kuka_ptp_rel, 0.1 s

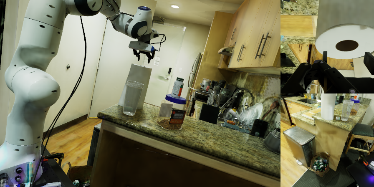R joints 4 5 11 -98 12 141 -21, 708 207 319, 56 30 -77, -47 88 0, 67. Camera -200 -668 344, 72 67 -19, 69 -69 22

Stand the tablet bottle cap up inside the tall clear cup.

PTP_REL {A1 -0.56, A2 -0.38, A3 -0.35, A4 0.33, A5 -0.17, A6 -1.42, A7 0.23}
GRIP(66.1)
